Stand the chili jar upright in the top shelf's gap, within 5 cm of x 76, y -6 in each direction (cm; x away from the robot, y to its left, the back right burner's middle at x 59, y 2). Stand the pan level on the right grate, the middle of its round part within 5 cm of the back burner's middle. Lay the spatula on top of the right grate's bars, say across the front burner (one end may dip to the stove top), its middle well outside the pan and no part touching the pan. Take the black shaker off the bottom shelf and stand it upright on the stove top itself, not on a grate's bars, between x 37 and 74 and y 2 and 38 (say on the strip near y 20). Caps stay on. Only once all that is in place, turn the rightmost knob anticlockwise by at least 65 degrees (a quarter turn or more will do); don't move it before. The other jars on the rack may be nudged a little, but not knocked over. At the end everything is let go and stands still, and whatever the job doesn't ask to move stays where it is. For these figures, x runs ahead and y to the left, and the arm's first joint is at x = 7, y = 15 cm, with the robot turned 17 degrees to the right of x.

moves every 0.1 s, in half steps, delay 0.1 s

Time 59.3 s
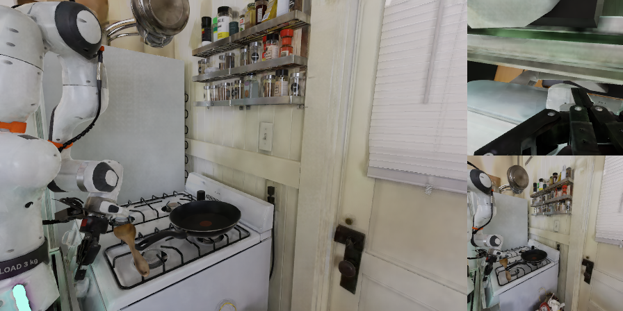C510 R394620396499582442427539557000e392454400

R481518504
R485514501
R488508500
R490506500
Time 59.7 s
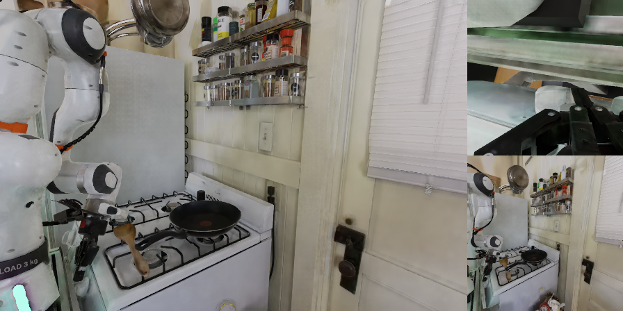C510 R392622396499581441427540556000e392455403

R492504500
R492502498
R494502499
hold
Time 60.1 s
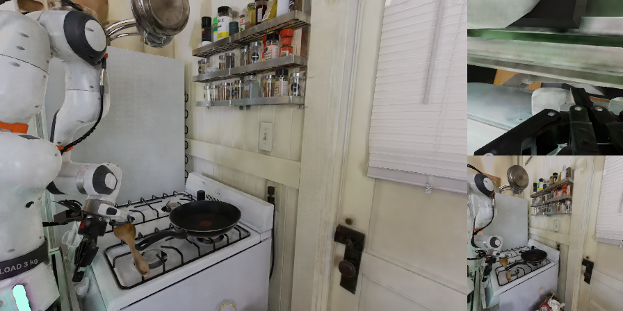C510 R391622396498581441428540556000e392456404

hold
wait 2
R504474513
R505452526
R515420538500500500524
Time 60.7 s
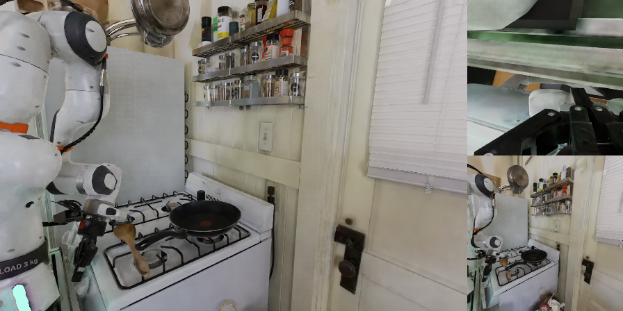C510 R391622397498581441428540557000e391455402

R526394544500498500524
R538376544502498500540
R547370540502498500540
R547384530502498500540
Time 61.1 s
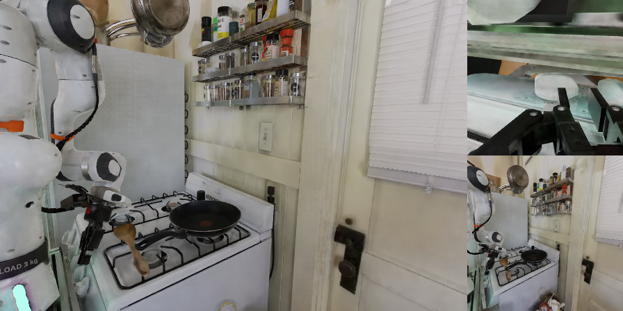C510 R394609405498580441428541557033e389450392

R541402520502500502540
R529434506500500502540
R519458496500500502535
R514474491497500504526
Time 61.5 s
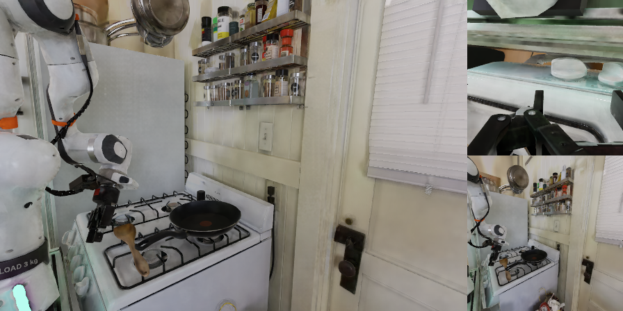C510 R398599409499581442429540557071e387446381

R511482488497500504516
R511484488497500504506
R510484490
R510484492
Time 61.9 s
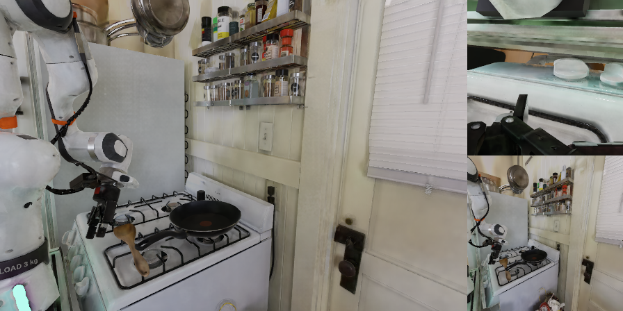C510 R398598408498581441428540557087e387446380

R507488495
R504492499
hold
hold
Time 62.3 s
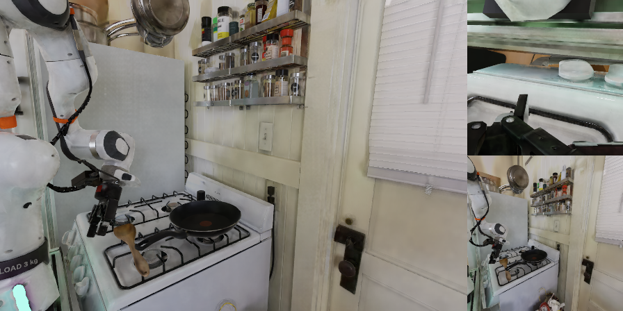C510 R399597408498581441428539557087e386446378

hold
R498502498
hold
hold
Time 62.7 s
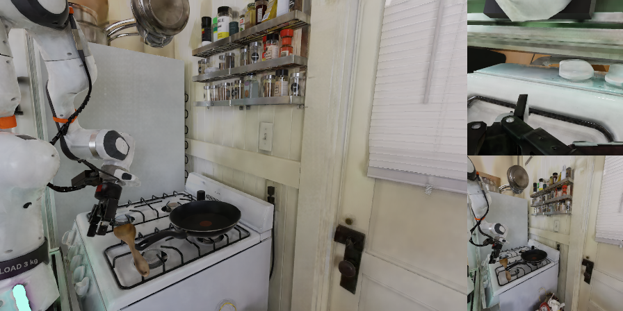C510 R399596408498581441428539557087e386446378

hold
hold
hold
hold
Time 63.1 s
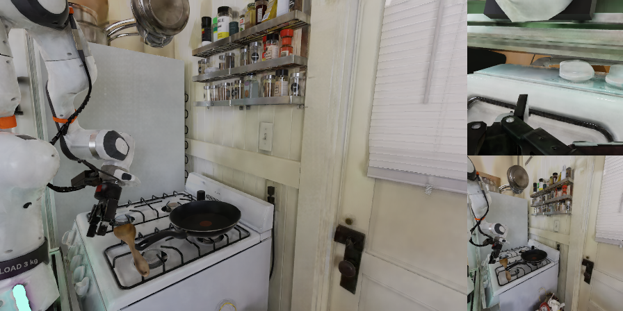C510 R399597408498581441428540557087e386446378

hold
hold
hold
hold
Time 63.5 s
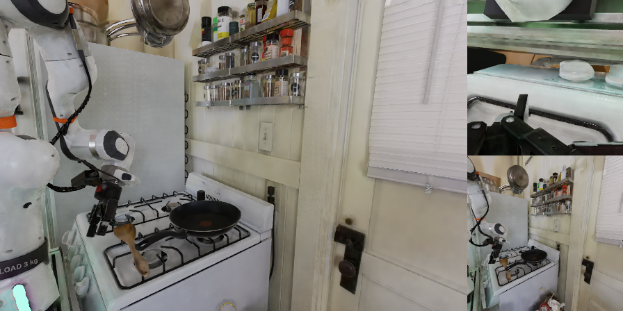C510 R399597408498581441428540557087e386446378

done
